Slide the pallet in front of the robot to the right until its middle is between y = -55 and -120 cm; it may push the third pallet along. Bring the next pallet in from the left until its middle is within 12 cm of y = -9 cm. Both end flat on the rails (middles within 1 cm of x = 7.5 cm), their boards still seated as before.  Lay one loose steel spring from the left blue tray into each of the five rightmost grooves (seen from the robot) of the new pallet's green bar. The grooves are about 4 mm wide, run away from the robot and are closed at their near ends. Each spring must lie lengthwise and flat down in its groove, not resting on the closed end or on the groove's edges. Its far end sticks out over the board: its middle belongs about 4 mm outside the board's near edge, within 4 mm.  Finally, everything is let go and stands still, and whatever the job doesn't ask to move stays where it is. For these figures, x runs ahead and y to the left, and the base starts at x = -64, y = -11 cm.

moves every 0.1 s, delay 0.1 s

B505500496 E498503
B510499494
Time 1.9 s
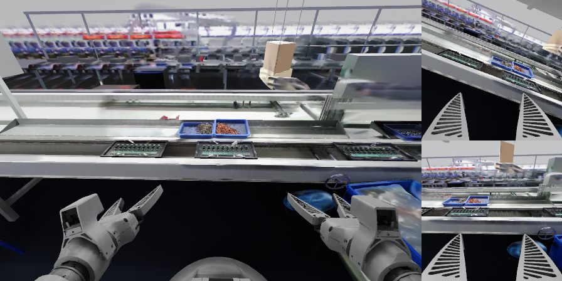C532 R575603334501536593600501498119e549561173 L448603338505535594594466507119e456561174 E500533

B515499491
B519499490
B521498489
B521498489
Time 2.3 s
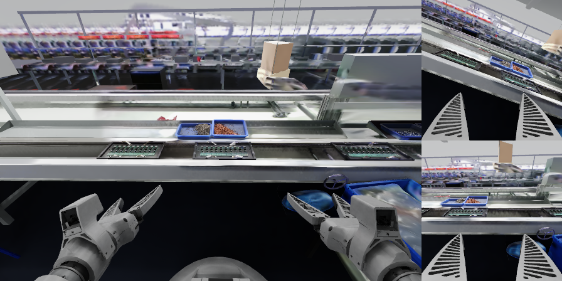C533 R569603334501536593600501499119e545561172 L443603336505535594594466508119e452562172 E500533

B522498490
B522497490
B522497490
B522497489
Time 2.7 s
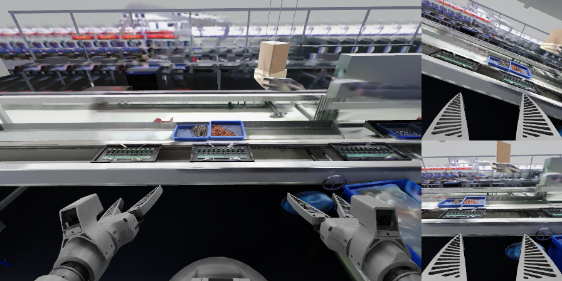C533 R573604333500536593600501500119e550562172 L447604335504535594594466509119e457563171 E500533

B522497489
B522497489
B521497490
B521496490
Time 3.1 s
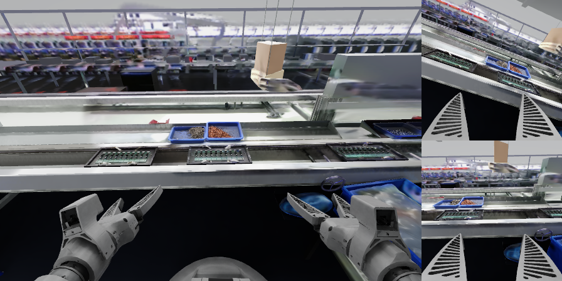C533 R571605335501536593600501498119e546563174 L445605339505535594594466507119e452563174 E500533

B521496490
B522496490
B522497490
B522497489
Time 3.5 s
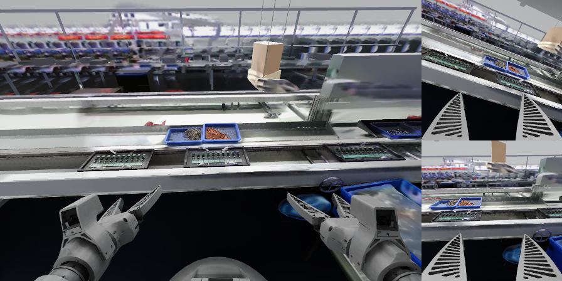C533 R574603335502536593600501498119e548562174 L448604339505535594594466507119e455562175 E500533

B522497489
B522497489
B522497489
B522497490
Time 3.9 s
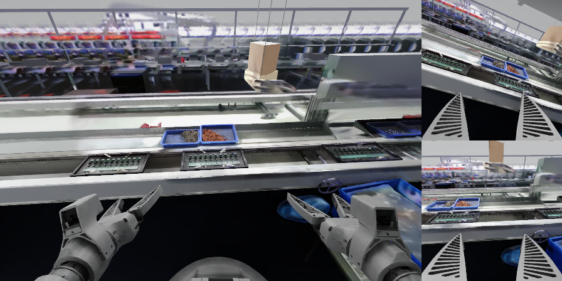C533 R574603336500536593600501499119e551562175 L448604338504535594594466508119e457562174 E500533

B522497490
B522497490
B522496489
B522496490
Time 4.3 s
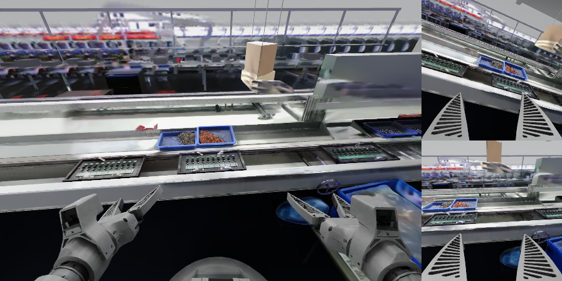C533 R573604334501536593600501499119e548562173 L446604337505535594594466508119e455562173 E500533

B522496489
B522497490
B522497489
B522497489
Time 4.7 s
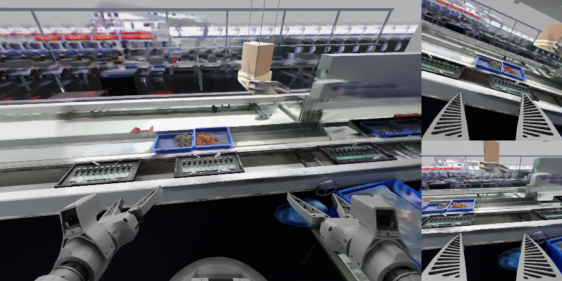C533 R572602336501536593600501498119e547561175 L446603340505535594594466507119e454561175 E500533

B522497490
B522497490
B522497490
B522497489
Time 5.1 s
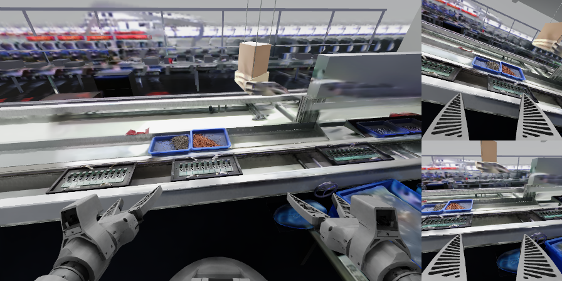C533 R576599337501536593600501498119e550557176 L449599340505535594594466507119e457557176 E500533

B522497489
B522497489
B522497490
B522497490
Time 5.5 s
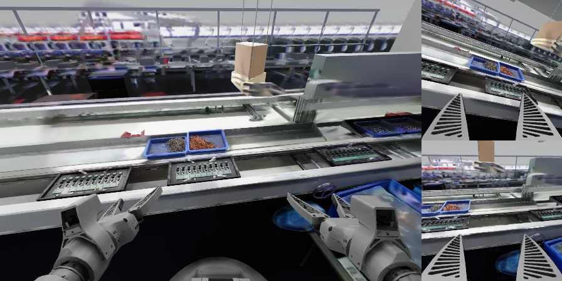C533 R572604335501536593600501499119e548563174 L446605338505535594594466508119e454563174 E500533

B522497490
B522497490
B522497489
B522497489
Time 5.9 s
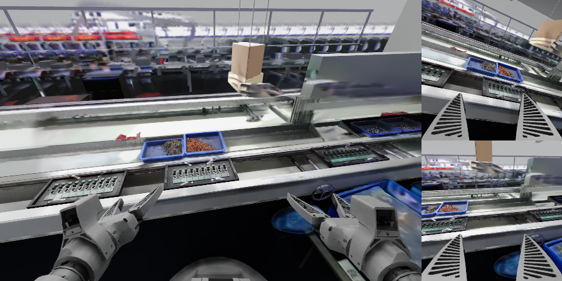C533 R571604336502536593600501498119e545563175 L444605340505535594594466507119e452563176 E500533

B522497489
B522497490
B522497490
B522497490
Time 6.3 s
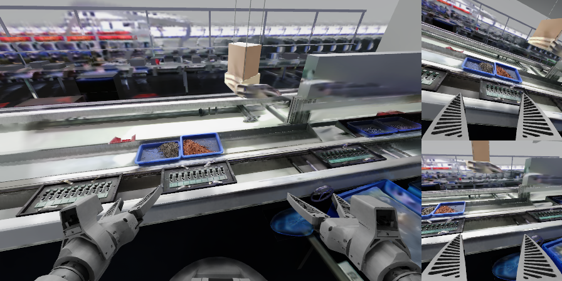C533 R573601332501536593600501498119e548559171 L447601335505535594594466508119e455559171 E500533

B522497490
B522497489
B522497489
B522497489
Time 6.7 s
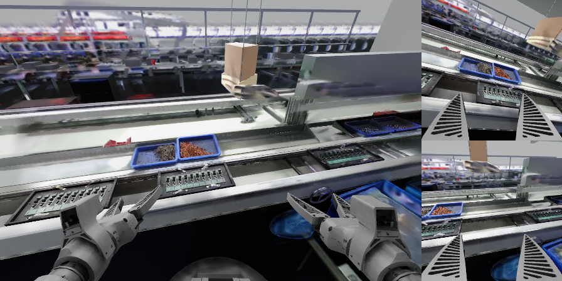C532 R575597336501536593600501499119e551555175 L449597339504535594594466508119e458555174 E500533

B522497490
B522497490
B522497490
B522497490
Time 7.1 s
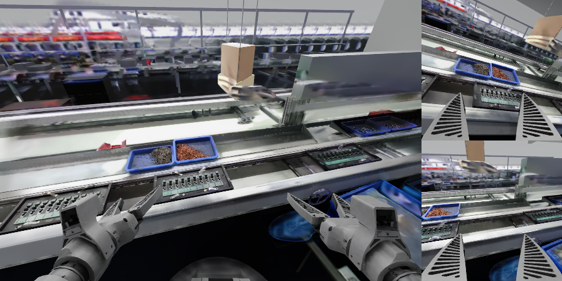C533 R569602339501536593600501498119e545560178 L443602342505535594594466508119e451560178 E500533

B522497490
B522497489
B522497489
B522497489
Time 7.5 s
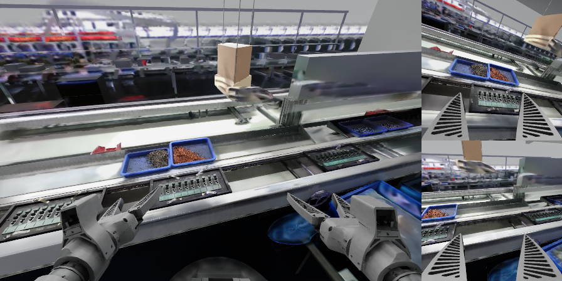C533 R574604335500536593600501499119e551562174 L448604338504535594594466508119e457563173 E500533

B522497490
B522497490
B522497490
B522497490
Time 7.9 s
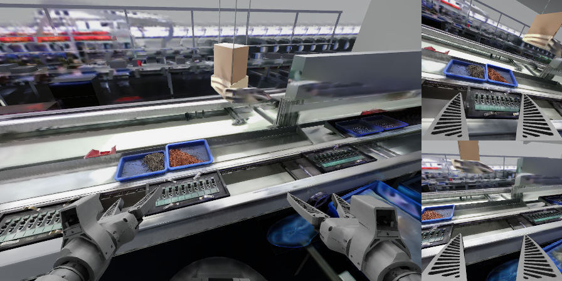C533 R574603334501536593600501499119e550561173 L448603337504535594594466508119e456561173 E500533

B522497489
B522497489
B522497489
B522497490
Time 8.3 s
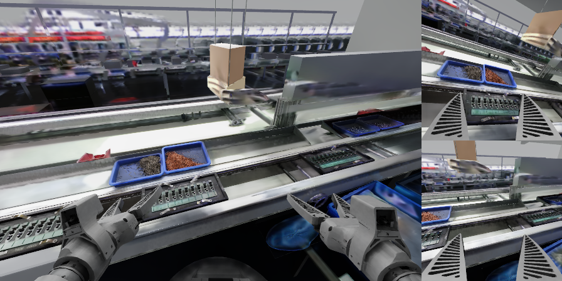C531 R571599339501536593600501499119e547557178 L445599342505535594594466508119e453557178 E500533

B522497490
B522497490
B522497490
B522497489
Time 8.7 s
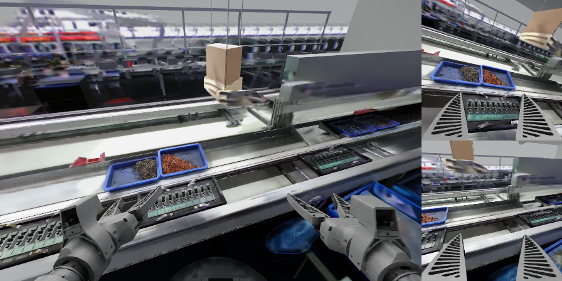C533 R575603333501536593600501499119e551561171 L448603336505535594594466508119e457561171 E500533

B522497489
B522497489
B523497490
B523497490
